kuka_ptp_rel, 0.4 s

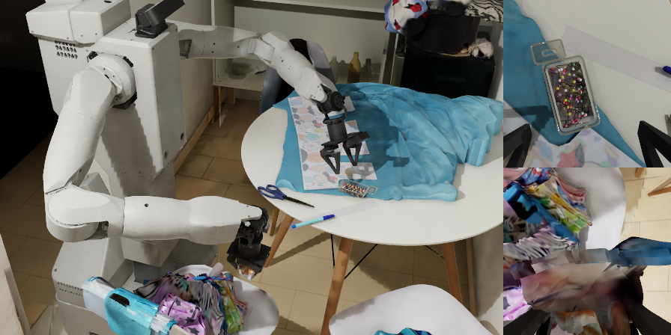R joints -58 -68 73 98 -4 -29 81, 516 -343 -9, -14 18 -97, 99 -2 -15, 53. L joints 73 44 -79 -93 115 53 -35, 689 92 93, 38 -31 -87, -45 -88 12, 88. Camera 931 -1452 1140, -28 78 -56, 94 34 0

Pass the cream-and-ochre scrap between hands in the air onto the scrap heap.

R: PTP_REL {A1 2.91, A2 2.98, A3 4.74, A4 -8.25, A5 7.25, A6 2.99, A7 -3.25}
R: GRIP(12.4)
L: PTP_REL {A1 5.56, A2 -0.16, A3 -7.74, A4 0.09, A5 2.34, A6 -3.01, A7 3.27}
L: GRIP(90.0)
